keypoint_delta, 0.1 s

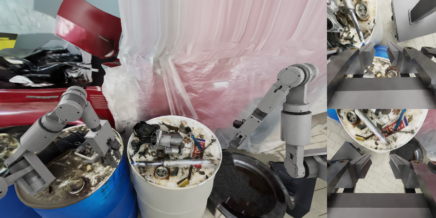R 295 518 454, -15 98 15, 71 0 71, 41. L -211 579 425, 17 99 4, -26 8 -96, 27. Base. Camera 786, -1 58 82, 100 1 0

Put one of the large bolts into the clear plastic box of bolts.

R500500500503500503496500497 L500500500501500504499500495 B510503496
